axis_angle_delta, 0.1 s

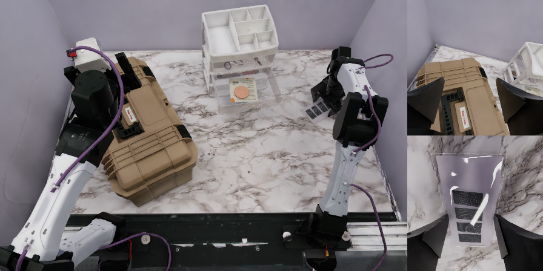R 478 -430 16, 15 -26 -95, -85 -53 1, 74. L 343 264 384, 98 15 -8, 17 -97 19, 87. Camera -165 41 952, 49 -1 -87, -2 -100 0

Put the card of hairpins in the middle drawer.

right position: -0.1 0.0 0.8; rotation: -0.58 0.82 0.00 0.5; gripper: 3.3
left position: 0.0 0.0 0.0; rotation: 0.42 -0.34 0.84 0.1
